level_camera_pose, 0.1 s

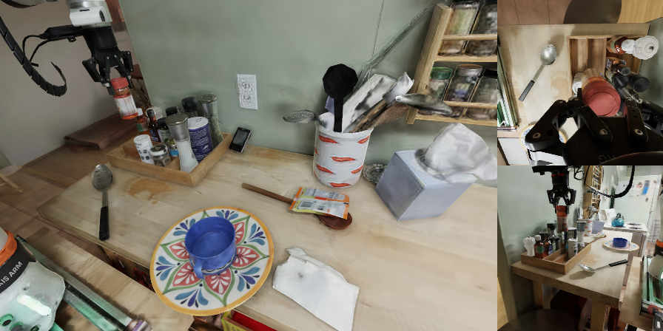R -407 205 735, 1 100 -3, 45 2 89, 55. Camera 469, -5 58 82, 100 8 0
R398551434501600497545502589055

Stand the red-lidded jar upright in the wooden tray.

R391561434501600500545500589015
